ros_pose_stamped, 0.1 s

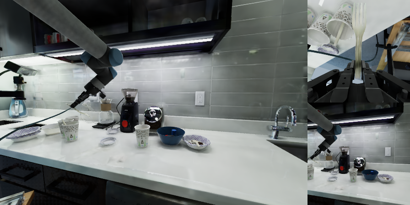R 233 439 240, -70 17 -69, -8 -99 -15, 12. Camera 307 -313 310, 52 85 -10, 85 -52 0
pose: {position: {x: 0.2334, y: 0.4393, z: 0.2404}, orientation: {x: -0.920, y: 0.010, z: 0.382, w: 0.086}}
gripper: {position: 0.0116}

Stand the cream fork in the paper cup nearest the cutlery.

pose: {position: {x: 0.1977, y: 0.5177, z: 0.2437}, orientation: {x: -0.859, y: 0.180, z: 0.466, w: 0.108}}
gripper: {position: 0.0005}
